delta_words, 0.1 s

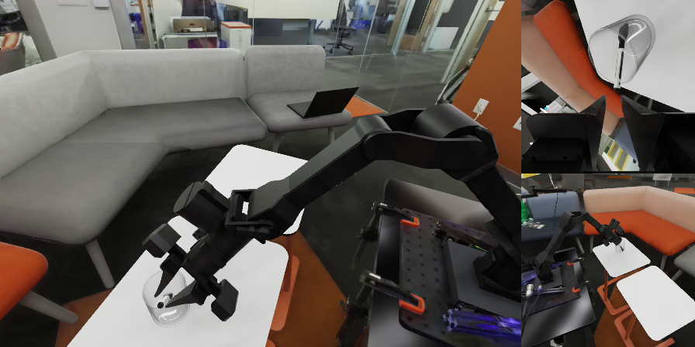R -141 448 228, -68 67 -30, 73 57 -37, 22. Camera 574, 3 60 80, 100 -6 0

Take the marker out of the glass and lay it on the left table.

R left 3 down 12 near 1 tipnear 6 cw 3 tipright 2 open 2
